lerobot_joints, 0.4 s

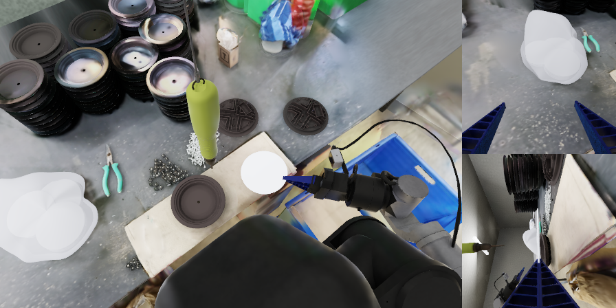R joints 49 -33 -26 -118 -145 61 -106, 219 -289 71, 81 57 -10, -8 -6 -99, 2. L joints 46 67 58 -123 109 50 118, 343 416 157, 76 -31 -57, -38 -93 0, 103. Camera 120 -27 746, 33 -25 -91, -60 -80 0
{"right_j1.pos": 48.7, "right_j2.pos": -32.6, "right_j3.pos": -26.3, "right_j4.pos": -117.7, "right_j5.pos": -144.8, "right_j6.pos": 60.5, "right_j7.pos": -106.0, "right_grip.pos": 2, "left_j1.pos": 45.8, "left_j2.pos": 66.6, "left_j3.pos": 58.4, "left_j4.pos": -122.5, "left_j5.pos": 109.4, "left_j6.pos": 49.6, "left_j7.pos": 117.7, "left_grip.pos": 100}

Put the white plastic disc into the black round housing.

{"right_j1.pos": 48.1, "right_j2.pos": -33.7, "right_j3.pos": -25.1, "right_j4.pos": -118.7, "right_j5.pos": -144.4, "right_j6.pos": 59.2, "right_j7.pos": -105.5, "right_grip.pos": 0, "left_j1.pos": 45.8, "left_j2.pos": 66.6, "left_j3.pos": 58.4, "left_j4.pos": -122.5, "left_j5.pos": 109.4, "left_j6.pos": 49.6, "left_j7.pos": 117.7, "left_grip.pos": 100}
